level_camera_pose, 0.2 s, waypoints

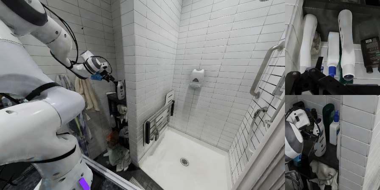R -314 191 907, 35 76 55, -85 0 53, 88. Camera 544, 0 34 94, 100 0 0
R421548477535576555415500553088

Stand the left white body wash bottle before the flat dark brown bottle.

R421546479534576556414500552088
